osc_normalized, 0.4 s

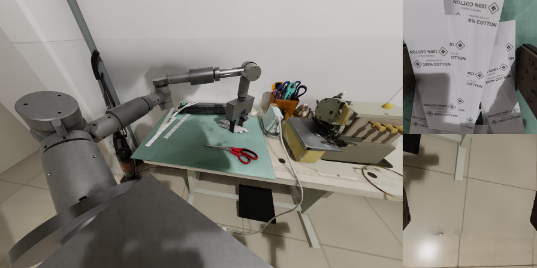R 446 -447 -87, 57 0 -82, 47 -82 32, 78. L 653 217 17, 0 0 -100, -95 30 0, 62. Base. Head 35 39. Camera 70 33 436, 64 46 -62, 57 -82 -1

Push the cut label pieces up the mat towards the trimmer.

[0.000, 0.000, 0.000, 0.000, 0.000, 0.000, -1.00, 0.117, -0.039, 0.002, -0.001, 0.001, -0.100, -0.54, 0.000, 0.000, 0.000, 0.000, 0.000]
